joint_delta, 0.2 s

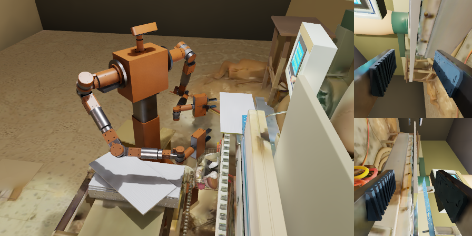R joints 145 -90 -150 -53 -43 -56 -2, 430 154 225, -18 98 0, 0 0 100, 46. L joints -66 -81 149 -112 106 124 0, 215 450 227, 40 92 -1, 3 -3 -100, 46. Camera 1233 -819 1195, -62 55 -56, 67 75 0

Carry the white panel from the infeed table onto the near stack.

R507487503523498486497498 L510497488506502494502498
